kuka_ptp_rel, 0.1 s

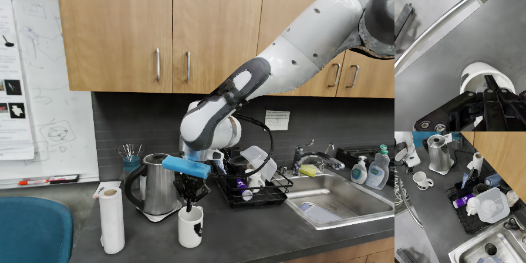R joints 10 15 9 -124 12 138 69, 514 212 153, -9 16 -98, 86 51 1, 0. Camera 65 506 549, 79 -55 -25, -56 -82 4

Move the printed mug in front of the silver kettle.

PTP_REL {A1 -0.19, A2 0.18, A3 -0.03, A4 0.03, A5 0.05, A6 -0.16, A7 -0.15}
GRIP(40.0)
